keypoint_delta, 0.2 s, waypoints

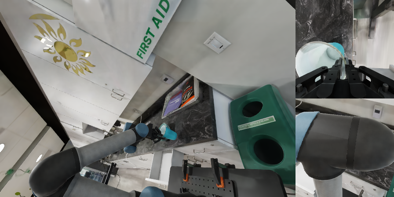R -532 422 658, 7 99 10, -49 12 -86, 6. Camera 767, -40 22 89, 48 88 0

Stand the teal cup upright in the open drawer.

R453503494498501497502500505
